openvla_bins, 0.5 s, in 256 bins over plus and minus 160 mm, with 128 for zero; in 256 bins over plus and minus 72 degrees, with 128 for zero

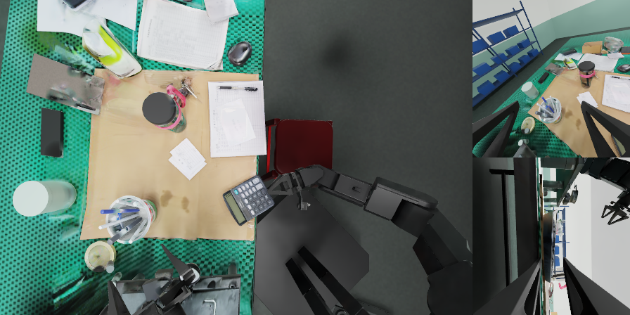R 115 115 814, -93 35 -12, 9 -10 -99, 35. L -176 202 435, -61 -70 36, 79 -50 36, 100. Camera 839, 0 -8 -100

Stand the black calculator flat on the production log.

119 132 127 128 128 128 0 128 128 128 128 128 128 253
